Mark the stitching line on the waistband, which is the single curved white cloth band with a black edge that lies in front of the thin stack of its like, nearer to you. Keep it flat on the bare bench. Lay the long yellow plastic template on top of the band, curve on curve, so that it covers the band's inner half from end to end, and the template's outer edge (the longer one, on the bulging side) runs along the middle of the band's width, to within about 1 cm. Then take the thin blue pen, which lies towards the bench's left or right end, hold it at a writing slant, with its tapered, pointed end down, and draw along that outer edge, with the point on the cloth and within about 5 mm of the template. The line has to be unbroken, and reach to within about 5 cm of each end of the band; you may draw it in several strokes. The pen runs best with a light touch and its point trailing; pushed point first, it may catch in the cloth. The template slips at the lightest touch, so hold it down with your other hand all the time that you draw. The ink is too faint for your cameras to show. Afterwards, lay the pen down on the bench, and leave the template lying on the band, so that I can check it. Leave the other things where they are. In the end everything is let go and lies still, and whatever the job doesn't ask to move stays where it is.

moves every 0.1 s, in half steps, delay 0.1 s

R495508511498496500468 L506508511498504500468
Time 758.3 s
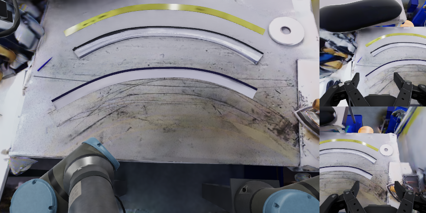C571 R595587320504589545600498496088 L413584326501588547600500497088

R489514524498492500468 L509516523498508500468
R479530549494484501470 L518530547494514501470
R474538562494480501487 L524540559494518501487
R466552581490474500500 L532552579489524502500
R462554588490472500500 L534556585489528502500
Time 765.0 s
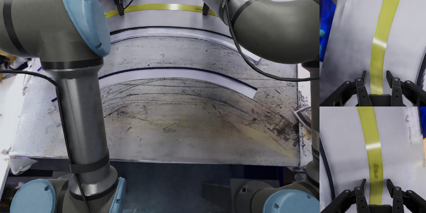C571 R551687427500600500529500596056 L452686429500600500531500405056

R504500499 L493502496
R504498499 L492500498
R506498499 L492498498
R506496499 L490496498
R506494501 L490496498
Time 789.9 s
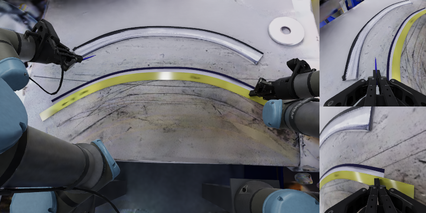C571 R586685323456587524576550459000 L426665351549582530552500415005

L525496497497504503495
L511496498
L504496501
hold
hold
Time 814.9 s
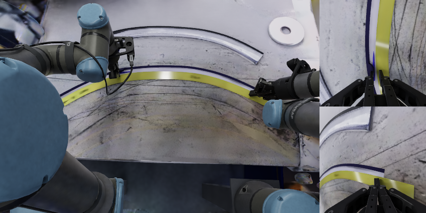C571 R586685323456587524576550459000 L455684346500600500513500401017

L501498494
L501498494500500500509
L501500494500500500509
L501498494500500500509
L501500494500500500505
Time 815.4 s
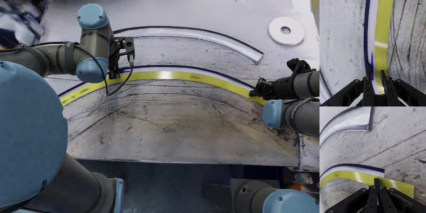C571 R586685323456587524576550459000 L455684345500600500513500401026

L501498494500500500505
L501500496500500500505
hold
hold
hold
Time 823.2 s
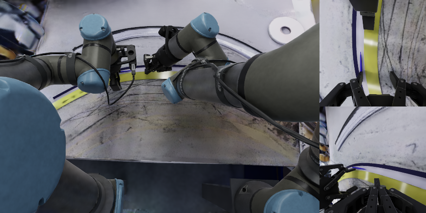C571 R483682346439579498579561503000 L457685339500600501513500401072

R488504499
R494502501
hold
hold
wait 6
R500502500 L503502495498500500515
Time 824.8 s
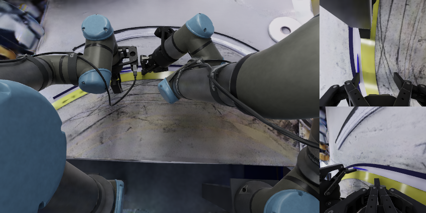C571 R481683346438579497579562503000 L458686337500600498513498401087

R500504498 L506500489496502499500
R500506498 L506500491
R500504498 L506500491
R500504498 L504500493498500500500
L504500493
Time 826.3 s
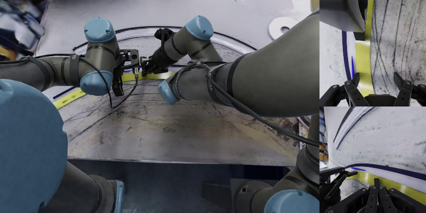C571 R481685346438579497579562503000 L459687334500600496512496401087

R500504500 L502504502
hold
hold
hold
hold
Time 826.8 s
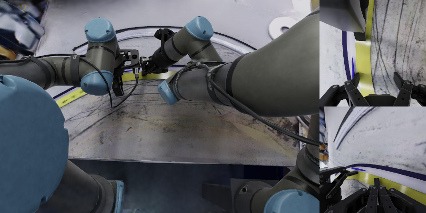C571 R481685346438579497579562504000 L459688335500600496512496401087

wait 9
L498502508
L497502516
L495502521
L495502521
L495502523
L496500526
L496500518
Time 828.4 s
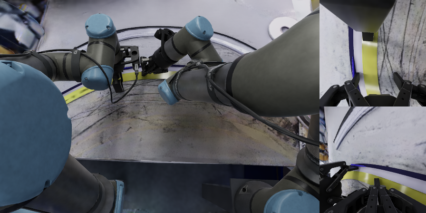C571 R481685346438579497579562504000 L459689339501600496512496401087

L497500516
L497500516
L496500520
L497500516
L495500515
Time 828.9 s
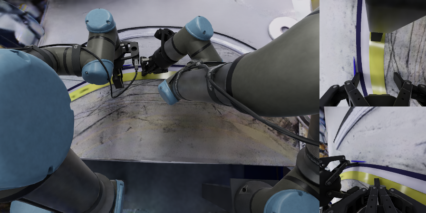C571 R481685346438579497579562504000 L458689343501600496512496401087

L497500516
L497502514
L498502508
L496500507
L496498509
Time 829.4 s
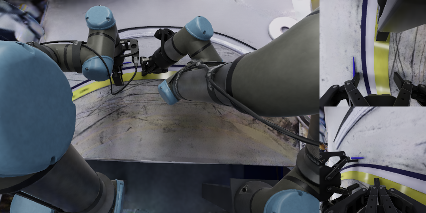C571 R481685346438579497579562504000 L458689345501600496512496401087

L496500509
L498500510
L498500508
L498500510
L497500505
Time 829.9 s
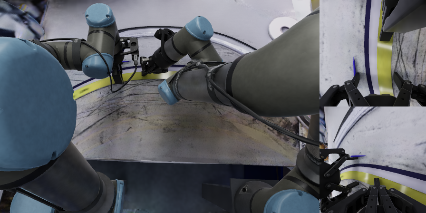C571 R481685346438579497579562504000 L458689347501600496512496401087

L497500505
L497500503
L497500505
L497500505
L496500507
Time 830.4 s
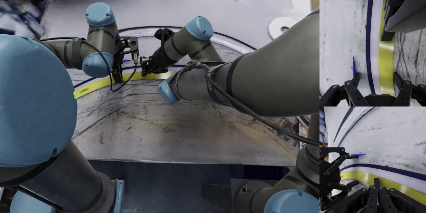C571 R481685346438579497579562504000 L458689348501600496512496401087

L498500508
L498500508
L497500505
L497500505
L497500505
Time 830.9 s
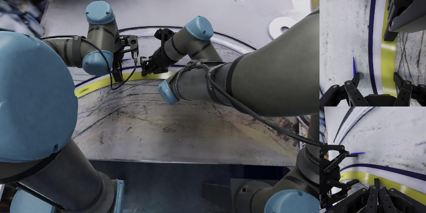C571 R481685346438579497579562504000 L458689350501600496512496401087

L499500506
hold
hold
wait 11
L498488498
L499476496
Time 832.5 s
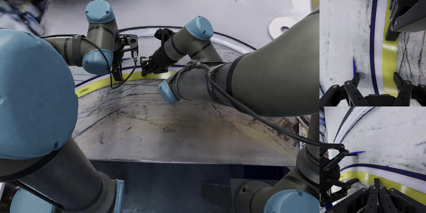C571 R481685346438579497579562504000 L457689350501600496512496401087

L501466494
L502476498
R502502500 L500476502503500488500
L497474505505498477500
L495470505505498470500
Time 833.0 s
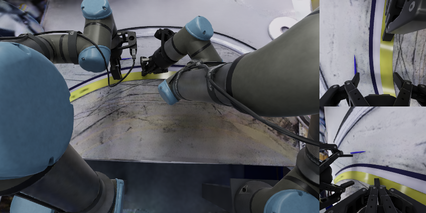C571 R481685346438579497579562503000 L457683350504600496512496401087

R502502502 L492474507505498470500
R503502503 L487478512505500470500
R503502503 L485480511506498473500
R503502503 L483484513506498473500
L483486513506498471500
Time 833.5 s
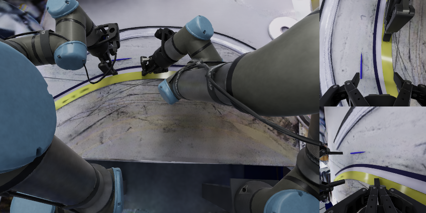C571 R481685346438579497579562504000 L454678352527596500513497401087

L480488514506500471500
L483492513506500473500
L483494513503498476500
L485496511503498476500
L487496512502498480500
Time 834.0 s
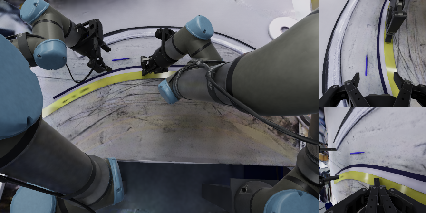C571 R481685347438579497579562503000 L450676355545589504513498401087

L487496512504500480460
L488498510503500484460
L488498510503500484460
L490498508503498486460
L492498508503498486470
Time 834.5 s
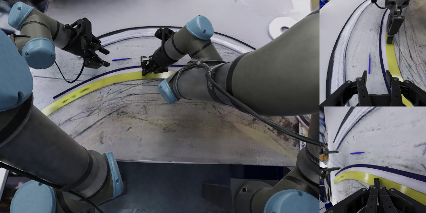C571 R481685347438579497579562503000 L447675358558581507514499401048

L492498507503500488479
L495500503502500490495
L495498505502500492500
L497498505502500492500
L495500505500500492500
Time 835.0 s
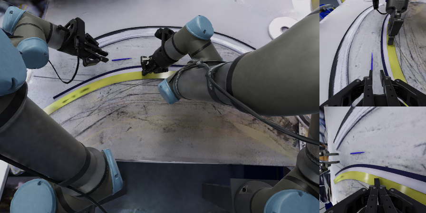C571 R481685347438579497579562503000 L445675359564576509514500401023

L495498505502500492500
L495498503501498494500
L497498503501500494500
L497500503501500494500
L497500503501500494500
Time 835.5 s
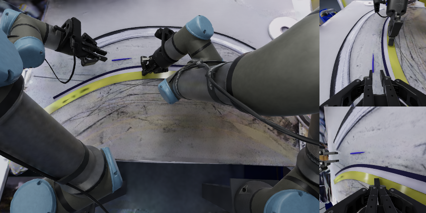C571 R481685347438579497579562503000 L444675360568573509514500401023

L497500503501498494500
L497500503501500494500
L497500503501500494500
L495498503501500494500
L495498503501498494500
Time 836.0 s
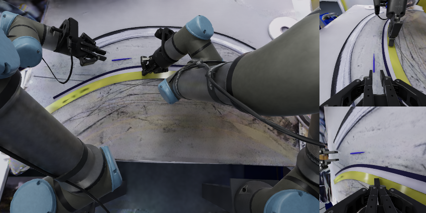C571 R481685347438579497579562503000 L443675361571569510514500401023

L495498503501500494500
L497500503
hold
hold
hold
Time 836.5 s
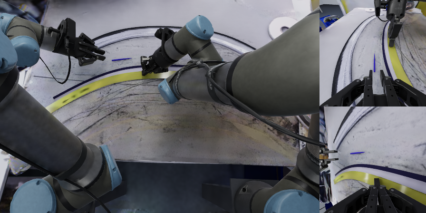C571 R481685347438579497579562503000 L443675361573567511514500401023

hold
L512502503
R502502502 L523506505
L534510505
L532512503
L528510502500502498500
L524508501
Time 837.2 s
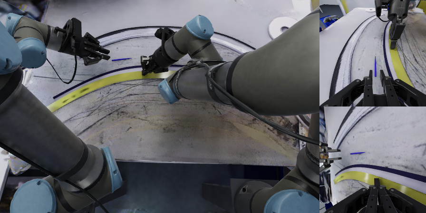C571 R481685347438579497579562503000 L447676363573567511514500401023

R502502502 L520512500
L516514501
L515516499
L513514499
L511512498498502500500
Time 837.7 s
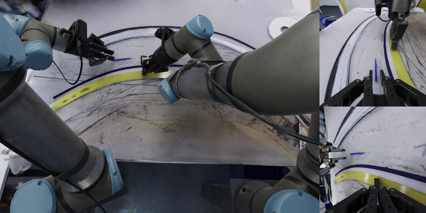C571 R481685347438579497579562503000 L451679363574567511514501401023

L510512500
L510510500
L508510500
L508508500
L509508498
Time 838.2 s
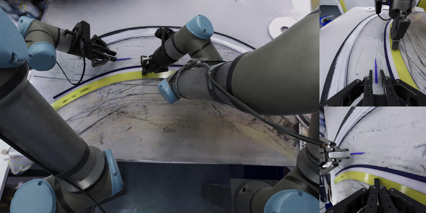C571 R481685347438579497579562503000 L452681364574567510513500401023

L509508498
L507508497
R502502502 L506506499
L506506499
L506504499
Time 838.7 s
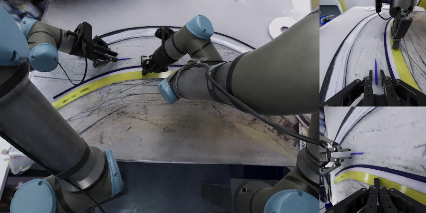C571 R481685347438579497579562503000 L453682364574567510513500401023

L504504499
L503504497
L503506497
L503508497
L502508498
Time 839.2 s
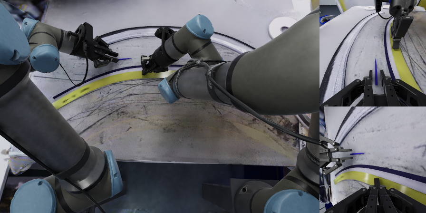C571 R481685347438579497579562503000 L454683364574567510513500401023

L502508498
L502506498
L502506498
L502504498
L502504498
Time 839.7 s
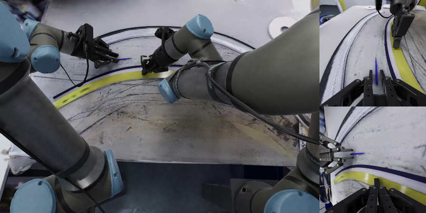C571 R481685347438579497579562503000 L454684364574567510513500401023

hold
hold
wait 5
L500500498500502500477
L500500498500502500477
L500500500500502500479
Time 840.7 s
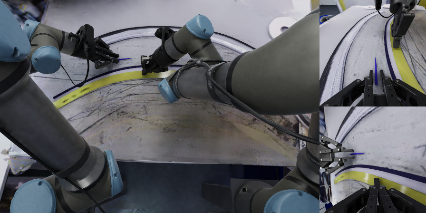C571 R481685347438579497579562503000 L454685363574567509513500401013

L498500502500500500495
L498498502500500500495
L500500500500500500495
hold
hold
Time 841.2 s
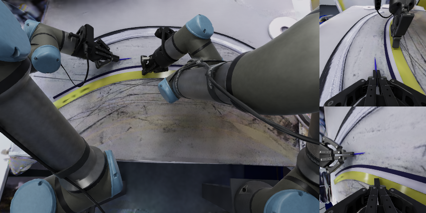C571 R481685347438579497579562503000 L454685364574567509512500401005

hold
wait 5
R502496500 L500490500
R502492500 L500478500
R504482501 L500458500
R506472501 L502446500502500502495
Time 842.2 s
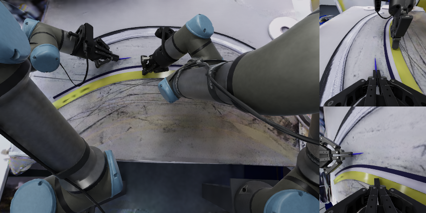C571 R481685347439579497579561503000 L454683363574566509512499401005

R543464499502506498500 L534432493499506512495
R581464495500512498500 L566426488500512520495
R611470490501518496500 L601434479498518526495
R611476488501518496500 L610452477501518525495
R612482484501516496500 L620468475501518525495
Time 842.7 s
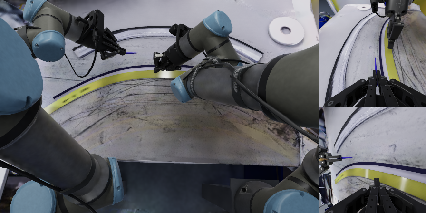C571 R496679346440580502580560497000 L466669361566575503505500400005

R610484483500516498500 L620472477501516525495
R611488479500516498500 L622478476500516527495
R611490479501516496500 L622480476503516525495
R613492480501516496500 L622486476503518525495
R613492478499516496500 L622488476503518525495
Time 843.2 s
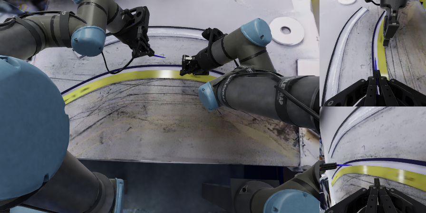C571 R521676342443582509581557487000 L494664355549587496491500400005

R612496476499518496500 L623492474503518525495
R611496478501516496500 L623494474505518526495
R612500476501516496500 L623498474505516524495
R612500476500516498500 L624500474507516524495
R610502473498516498500 L624502474507516524495
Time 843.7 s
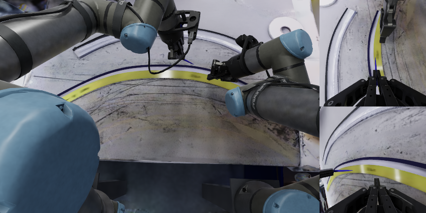C571 R547676336448584516580554476000 L522662349531595493478500403005

R610504473499516496500 L624502476507518526495
R608506473499516496500 L622506476507518524495
R609510471499518496500 L623510474507518524495
R598514473498516498500 L612512476508516520495
R588516474498514498500 L601512479508514520495
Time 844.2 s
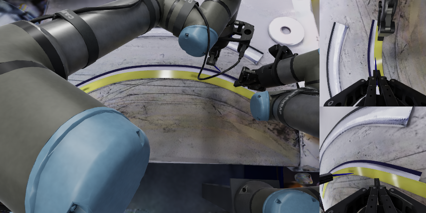C571 R572678330453586521578552465000 L549663344511599496464500407005

R566516480500510498500 L575512484507510514495
R551516483500508498500 L560510487506508511495
R531510488 L537508492503504507495
R522506493 L528504494501504506495
R509502496 L513502497
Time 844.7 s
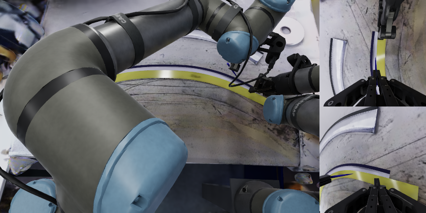C571 R585682325456586524576550459000 L564665341501600500458500409005

L507502497
hold
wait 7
R503504497 L509504496
R504508493500502500500 L521508490502502500495
R505510489 L528510486
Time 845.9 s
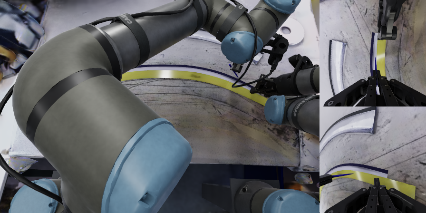C571 R586682325456586524576551459000 L566666340500600499457499410005

R505510489 L527508488502504500495
R504506493 L516504493
R502506498 L513504495
R500504500 L514504493
R500506500 L518506492500502500495
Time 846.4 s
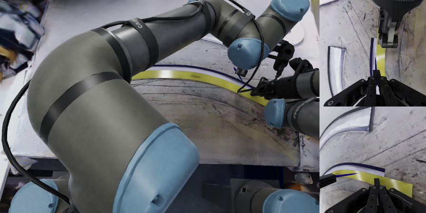C571 R586684323456586525576550459000 L570668337499600500456500410005

R500504500 L518504494
R500506500 L513504495
R500504500 L514504493500502500495
R500504500 L511504494
L511504496
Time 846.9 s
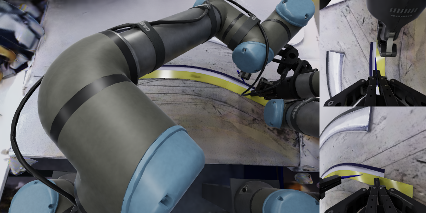C571 R586685323456586525576551459000 L573670335499600500454499411005

L509504498
R500502498 L509504498502502500495
L509504498
R500502500 L506504499
L506504499
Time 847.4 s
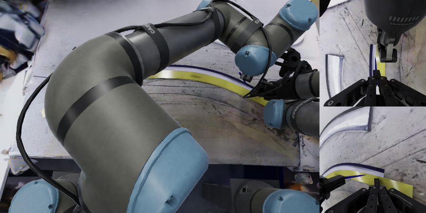C571 R586685323456586524576550459000 L575671334499600500453500412005

R500502500 L506502499
L506502499
L504502499
L504500501
L504500499
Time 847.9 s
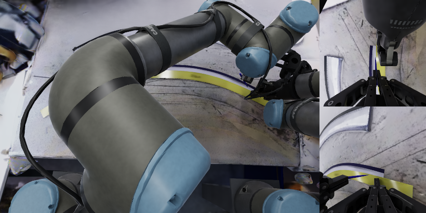C571 R586685323456586525576551459000 L576672334499600500453500412005

L504502499
R500502500 L506502499500502500495
L506502501
L506502501
L504502499
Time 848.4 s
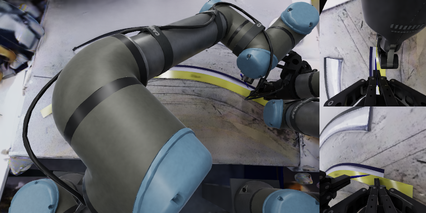C571 R586685323456586525576551459000 L577673333499600500452500412005

L504502499
L504500499
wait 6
L498506502
L495514505
L492514507
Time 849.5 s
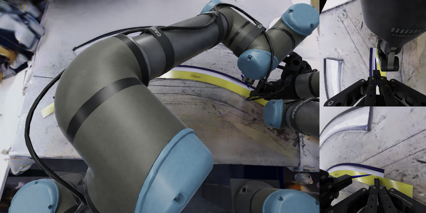C571 R586685323456586525576551459000 L578674333499600501452500412005

L489510506
L480504508502500502495
L473502512
L475498511502498502495
L477496511
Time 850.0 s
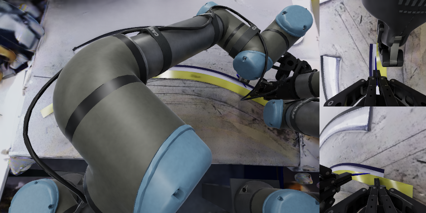C571 R586685323456586525576551459000 L574676335498600501452500412005

L473496512502496502495
L468496515
L468496515502496502495
L477496511
L477496511502496502495
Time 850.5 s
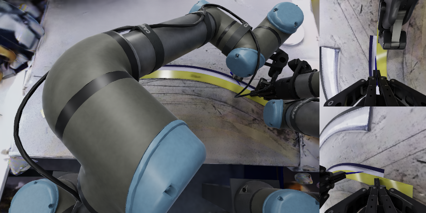C571 R586685323456586525576551459000 L569676338496600502454500411005

L475496511
L466496513502496502495
L466496515502496502495
L477496511
L477498509502496502495
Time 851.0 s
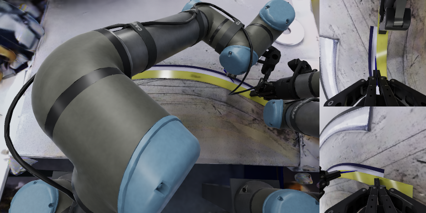C571 R586685323456586525576551459000 L563676340494600502457500410005

L474498508
L466498513502494502495
L466496515
L477496509
L475496509500496502495
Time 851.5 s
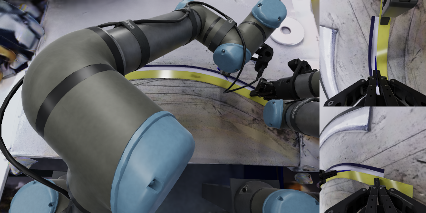C571 R586685323456586525576551459000 L557676343493600503460500409005

L474496508
L465496511502494502495
L465496511502494502495
L477496509
L475498509502496502495
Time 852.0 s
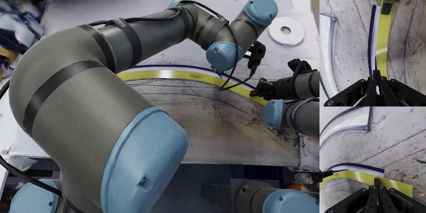C571 R586685323456586525576551459000 L551675345491600503463500407005

L474498507502496502495
L465498509502494502495
L465496511500492502495
L476496507
L476496507502494502495
